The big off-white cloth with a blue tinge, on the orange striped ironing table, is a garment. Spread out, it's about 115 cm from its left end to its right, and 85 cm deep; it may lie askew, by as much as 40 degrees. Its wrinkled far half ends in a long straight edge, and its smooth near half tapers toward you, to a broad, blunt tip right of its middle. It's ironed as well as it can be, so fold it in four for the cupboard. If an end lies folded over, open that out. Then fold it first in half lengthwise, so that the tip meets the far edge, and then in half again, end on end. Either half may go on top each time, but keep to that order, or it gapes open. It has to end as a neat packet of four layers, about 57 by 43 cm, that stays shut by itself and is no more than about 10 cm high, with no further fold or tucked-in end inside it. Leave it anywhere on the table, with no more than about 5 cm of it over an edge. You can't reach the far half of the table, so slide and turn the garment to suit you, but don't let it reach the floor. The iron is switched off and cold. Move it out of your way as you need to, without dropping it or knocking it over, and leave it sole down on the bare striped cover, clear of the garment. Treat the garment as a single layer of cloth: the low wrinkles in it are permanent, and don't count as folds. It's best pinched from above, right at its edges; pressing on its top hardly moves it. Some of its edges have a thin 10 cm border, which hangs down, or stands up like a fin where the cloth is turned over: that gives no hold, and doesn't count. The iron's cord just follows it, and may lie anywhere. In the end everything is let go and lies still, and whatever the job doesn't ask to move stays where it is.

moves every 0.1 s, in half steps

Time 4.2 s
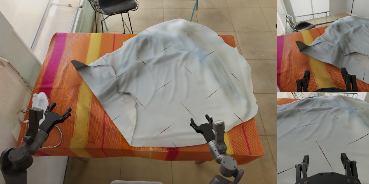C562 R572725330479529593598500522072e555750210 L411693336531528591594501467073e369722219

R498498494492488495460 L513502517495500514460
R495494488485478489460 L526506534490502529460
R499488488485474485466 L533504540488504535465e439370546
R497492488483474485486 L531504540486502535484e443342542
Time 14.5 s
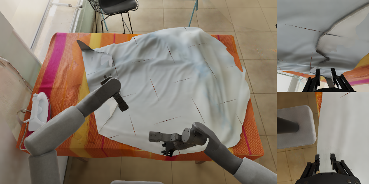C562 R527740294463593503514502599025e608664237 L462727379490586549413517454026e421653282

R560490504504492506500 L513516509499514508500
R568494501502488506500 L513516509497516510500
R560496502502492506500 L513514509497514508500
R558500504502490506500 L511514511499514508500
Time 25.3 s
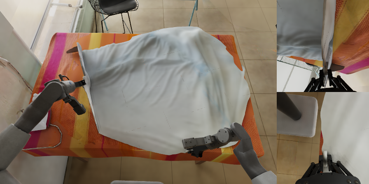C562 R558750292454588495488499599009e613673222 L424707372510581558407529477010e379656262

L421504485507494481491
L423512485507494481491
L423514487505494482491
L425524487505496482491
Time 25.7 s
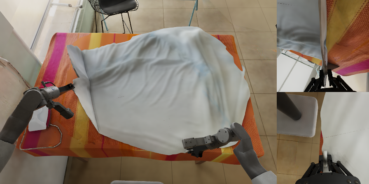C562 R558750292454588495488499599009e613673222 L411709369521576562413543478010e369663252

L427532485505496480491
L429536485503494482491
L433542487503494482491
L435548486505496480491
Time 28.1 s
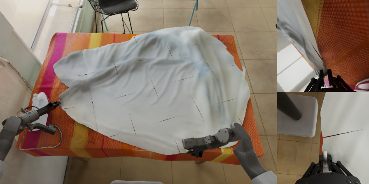C562 R558750292454588495488499599009e613673222 L385739362547556568438576480010e360679239

L488500501
L492498503
L494498502
L494498500
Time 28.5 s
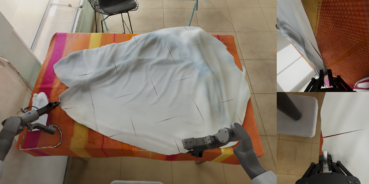C562 R558750292454588495488499599009e613673222 L384739362547556568438576480010e360679239

L496498500
hold
hold
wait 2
L498502500497498514491
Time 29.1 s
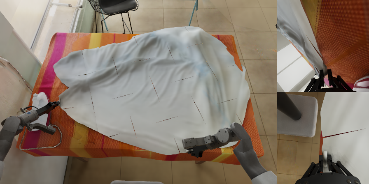C562 R558750292454588495488499599009e613673222 L383740362545558568436574479010e360679239

L498506500494498530491
L500502502494502534491
L498504500495502536491
L500508500495500536491
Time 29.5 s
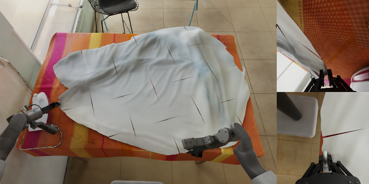C562 R558750292453588495488499599009e613673222 L383742361528571565420555476010e360678239

L500512502493500537491
L498506502496500522516
L498500502500500506516
L500500500500500500513
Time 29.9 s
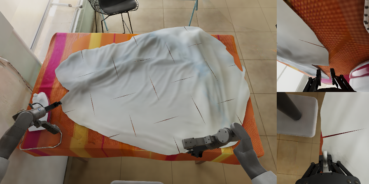C562 R558750292454588495488499599009e613673222 L382743362518575564414543474023e361677241

L504502498
L504502498
L504502498
L504502498
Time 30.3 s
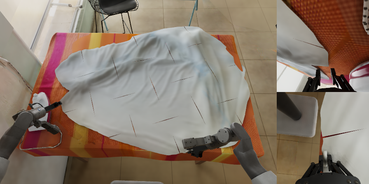C562 R558750292454588495488499599009e613673221 L382743362519575563414543474025e361677240

R473492492504510500492 L499482486
R445486482506520500492 L496462472
R434480476508518501492 L492454470
R434478478504518500492 L495454482503506508500
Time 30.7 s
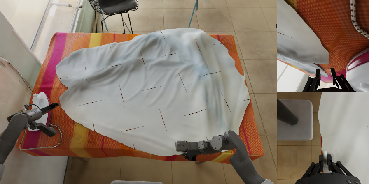C562 R549748289455589504502497600009e613675216 L380737357518576562413542474025e359677236

R430478479498520500492 L495454492501512518500
R440482480496516502492 L498458496501512516500
R445476484490518501492 L496450498501512520500
R439466484482522501492 L492438497500516526500
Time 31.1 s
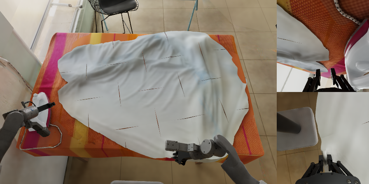C562 R537744285455589505518504598010e613674217 L379728355512579560406528483025e359676235

R459474491490512501492 L500452502501512516500
R478446508500508496492 L494446504501510518500
R479406517502510494492 L486434497498514528500
R485382521511504491491 L488412503502518528500
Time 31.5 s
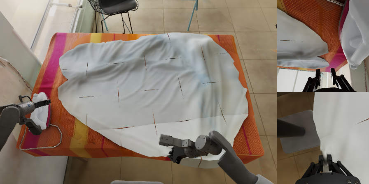C562 R532730286458591505526506596010e612670222 L377716354505581558401511493025e360673237

R495378520519500491491e496484506 L488410503502518528500e507486520
R497396512524498494491e500494494 L492444503501510516500
R494418500524494496491 L502482504
R498424494522494494491 L498504500
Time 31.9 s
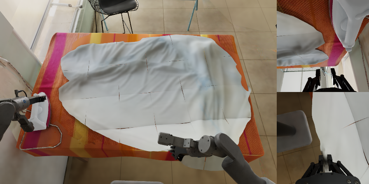C562 R532711287462591518524491597010e612667221 L376707355501581559400501499025e361671239

R498444496516496497491
R496444498518496499491
R498434496524494496491
R498430496526494496491
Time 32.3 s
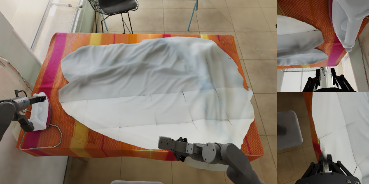C562 R532699287464589530520477595010e612667219 L376707355500581559400501499025e361671239

R496430498528494498491 Le502486496
R496428498534494498491 Le502484494
R498426498538492497491 L498496500
R498426496538492497491
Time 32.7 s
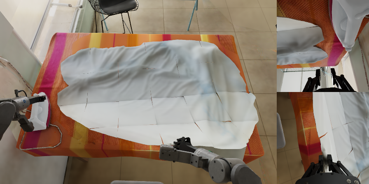C562 R531685287464580548516454588010e613668216 L376707355500581559400501499025e361669239

R498426496538494497491
R498428496538494497492
R498428494536492496492
R497428492536492494492
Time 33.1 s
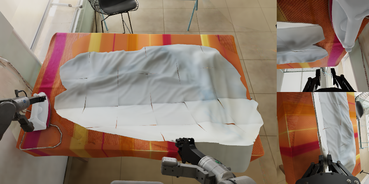C562 R531670287463566565510433574009e613671213 L376707355500581559400501499025e361669239

R497428488538492493492
R497430486538490493492 Le502486494
R499428486536490494492 Le502484494
R499428488536492494492
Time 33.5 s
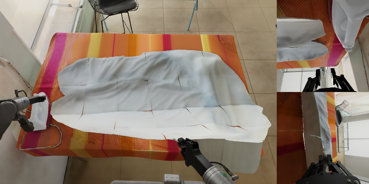C562 R531656284462550577502417555009e614673211 L376707355500581559400501499025e361667238

R499426486537492491492
R499426484537492491492 L500504498
R499426482535494492492
R499424480535496492492
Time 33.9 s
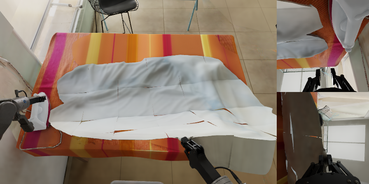C562 R531642281460532586494406533009e614675210 L376707355500581559400501499025e361667238

R499448486524498494492
R497450484524496494492 Le502484496
R497434480530496492492 Le502482496
R501448484522498494492
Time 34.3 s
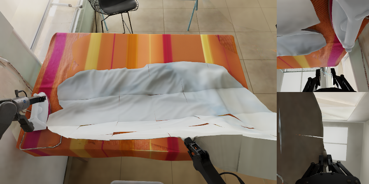C562 R531631279460519590489402516009e614674209 L376707355500581559400501499025e362665238

R499448486522498496492
R497438486526498494492
R497438484524498494492
R497450486520498497492
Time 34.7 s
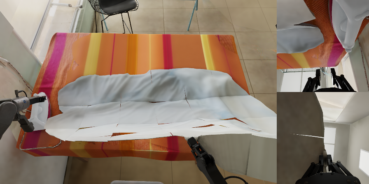C562 R531621276459507591486401502009e613673210 L376707355500581559400501499025e362665238

R499458488516498497492
R499466490514500497492
R497470492512500499492e499494514
R495476492510498499493e499496514
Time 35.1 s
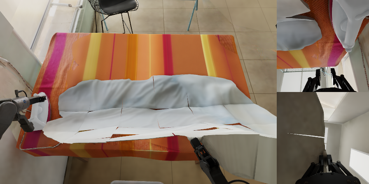C562 R531614275459500591484401493009e613672210 L376707355500581559400501499025e362665238

R498484498
R498486498504500498493
R498484496506500498493
R498484494508498499493
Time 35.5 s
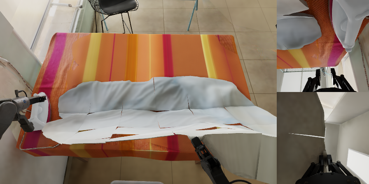C562 R531612275459498591484402490009e613671212 L376707355500581559400501499025e362665238

R498482494508498499493
R498490496
R498494496
R498496496
